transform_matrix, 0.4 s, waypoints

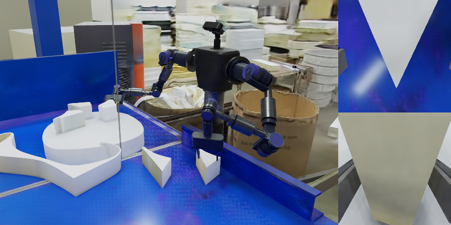R 470 -604 148, 54 77 -35, 82 -57 0, 52. L 356 418 155, -28 -25 -93, -66 75 0, 90. Camera 1325 1482 931, -52 -78 -34, -83 56 0
right matrix: 0.198 0.820 0.536 0.470 0.283 -0.572 0.770 -0.604 0.938 -0.001 -0.346 0.148; gripper: 0.052
left matrix: -0.699 -0.657 -0.283 0.356 -0.608 0.754 -0.249 0.418 0.377 -0.002 -0.926 0.155; gripper: 0.090

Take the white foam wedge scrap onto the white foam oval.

right matrix: 0.198 0.819 0.539 0.470 0.279 -0.574 0.770 -0.604 0.940 -0.002 -0.342 0.148; gripper: 0.089
left matrix: -0.698 -0.656 -0.286 0.346 -0.609 0.754 -0.245 0.407 0.377 0.004 -0.926 0.093
